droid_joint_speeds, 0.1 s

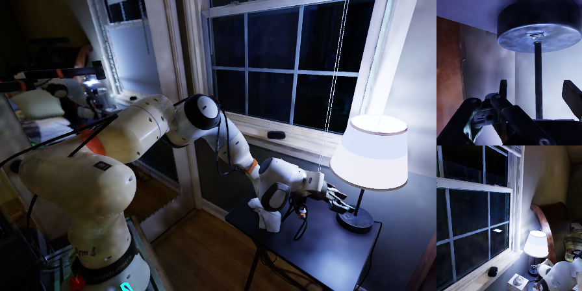R joints 29 78 -38 -95 52 206 18, 737 -215 102, 65 -60 -47, 68 74 -1, 66. Camera 38 -446 686, 49 74 -46, 81 -58 -7

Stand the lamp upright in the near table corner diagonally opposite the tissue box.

[0.00, 0.14, -0.10, 0.14, 0.02, -0.09, 0.06, 0.26]
